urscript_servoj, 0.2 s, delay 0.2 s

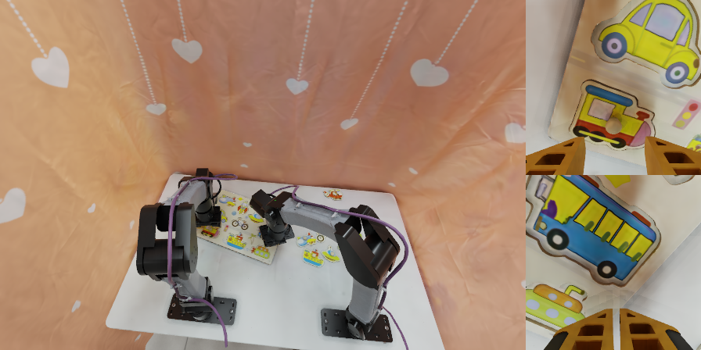R joints 49 108 73 -55 1 29, 222 24 35, 1 -1 -100, 34 -94 1, 0. L joints 8 92 55 -53 0 0, 258 265 42, 0 0 -100, 14 -99 0, 35. Camera -109 62 811, 63 3 -78, 9 -100 3
servoj([0.8574, 1.8879, 1.2719, -0.9513, 0.0133, 0.5084]) # right
rq_move(255) # right
servoj([0.1390, 1.6033, 0.9593, -0.9251, 0.0013, -0.0019]) # left
rq_move(160) # left

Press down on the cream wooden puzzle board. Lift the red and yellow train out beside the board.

servoj([0.8616, 1.9019, 1.2944, -0.9731, 0.0020, 0.5176]) # right
rq_move(162) # left
